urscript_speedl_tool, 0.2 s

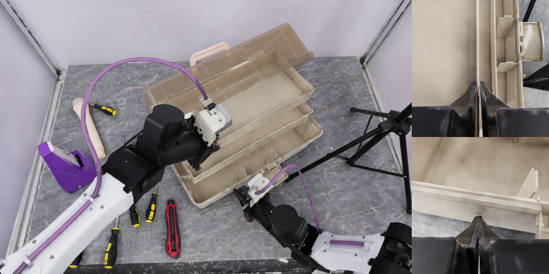R 74 775 223, -62 26 74, 76 -1 65, 0. L 16 612 288, 75 49 45, 52 0 -85, 3. Camera 842, -1 89 45, 100 1 0

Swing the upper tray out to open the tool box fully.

speedl(in_tool([0.000, 0.000, 0.000, 0.00, 0.00, 0.00]), a=5) # right
rq_move(255) # right
speedl(in_tool([0.028, -0.078, -0.013, 0.00, 0.00, 0.00]), a=5) # left
rq_move(255) # left
